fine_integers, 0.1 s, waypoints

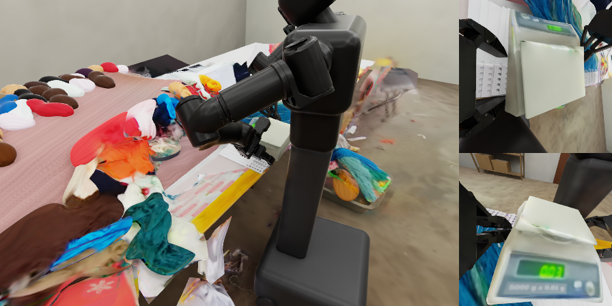R 181 -289 85, -62 22 -75, 78 4 -63, 0. L 180 -60 25, -10 -64 -76, -97 23 -6, 94. Camera -113 920 736, 35 -75 -56, -91 -42 0
18133,-28890,8456,-17735,-17124,4118,0,17959,-6040,2502,15682,-20170,6398,9440

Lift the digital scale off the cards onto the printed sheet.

17844,-28216,8810,-17547,-17116,4085,0,18058,-7162,3633,15405,-20110,6684,9440
